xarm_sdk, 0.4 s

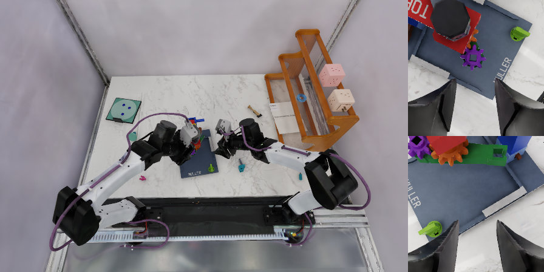R 272 -27 94, 30 82 -49, 93 -36 -3, 43. L 228 107 134, 40 -57 -72, -82 -58 0, 44. Camera -167 28 953, 50 0 -87, -1 -100 -1
right.set_servo_cartesian([271.9, -27.3, 93.6, -176.0, -60.7, 65.3])
right.set_gripper_position(420)
left.set_servo_cartesian([227.8, 107.1, 133.6, 179.8, -43.9, -54.7])
left.set_gripper_position(435)

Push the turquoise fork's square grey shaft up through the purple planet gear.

right.set_servo_cartesian([260.6, -62.4, 76.3, -168.4, -39.8, 46.2])
right.set_gripper_position(293)
left.set_servo_cartesian([227.8, 107.1, 133.4, 179.8, -43.9, -54.7])
left.set_gripper_position(440)
